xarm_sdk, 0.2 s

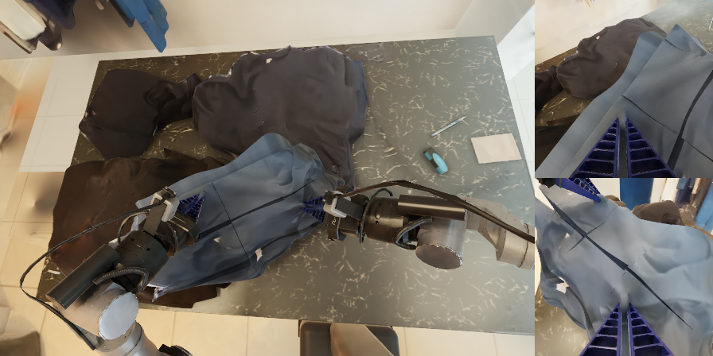R 423 204 248, 21 88 -42, 97 -23 0, 10. L 426 447 306, 77 -32 -55, -46 -88 -13, 10. Camera 296 205 896, 29 13 -95, 4 -99 -13
right.set_servo_cartesian([422.5, 204.0, 248.5, 180.0, -64.9, 76.6])
right.set_gripper_position(83)
left.set_servo_cartesian([425.9, 447.2, 305.6, -167.0, -55.4, -38.3])
left.set_gripper_position(78)

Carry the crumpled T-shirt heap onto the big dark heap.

right.set_servo_cartesian([414.6, 207.0, 237.2, 179.6, -65.2, 77.4])
right.set_gripper_position(0)
left.set_servo_cartesian([423.2, 444.5, 296.5, -166.6, -55.0, -38.6])
left.set_gripper_position(0)
